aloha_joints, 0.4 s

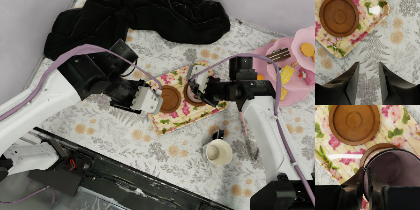R joints 21 116 90 -46 -41 -64, 367 -58 89, -4 70 -71, 100 4 -1, 7. L joints -27 88 76 -61 32 58, 253 112 163, 0 -56 -83, -100 -1 1, 30. Camera 153 2 765, 19 8 -98, 36 -93 0
[-0.469, 1.543, 1.323, -1.066, 0.552, 1.014, 0.35, 0.371, 2.033, 1.566, -0.809, -0.723, -1.114, 0.08]

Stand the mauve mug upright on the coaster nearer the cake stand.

[-0.346, 1.464, 1.304, -1.122, 0.549, 1.009, 0.35, 0.373, 2.020, 1.607, -0.866, -0.715, -1.115, 0.30]
